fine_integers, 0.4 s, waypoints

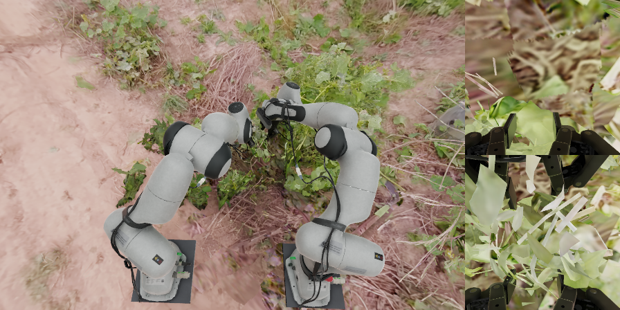R 674 -144 90, -14 26 -96, 87 49 1, 55. L 618 -59 91, 12 -23 -97, 87 49 -1, 49. Camera -151 31 1277, 50 0 -87, 3 -100 2
67381,-14439,8980,-14534,-24830,-2297,5468,61832,-5900,9050,14750,25108,-2071,4868

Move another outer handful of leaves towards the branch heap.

68582,-15802,8944,-14231,-24802,-2329,5419,61355,-4021,8061,14592,25014,-2074,4945
